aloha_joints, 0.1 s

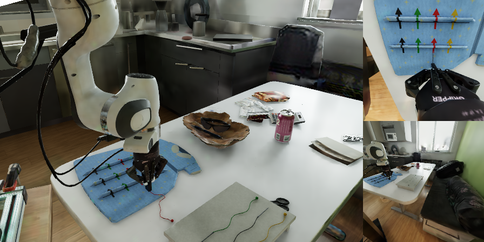R joints -4 23 18 -144 -27 167 114, 421 149 29, 0 0 -100, 97 25 0, 1. Camera 277 -510 572, 32 84 -44, 93 -36 0
[-0.062, 0.406, 0.315, -2.519, -0.477, 2.906, 1.998, 0.01]

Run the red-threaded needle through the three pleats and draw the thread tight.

[-0.065, 0.403, 0.318, -2.524, -0.475, 2.906, 1.995, 0.00]
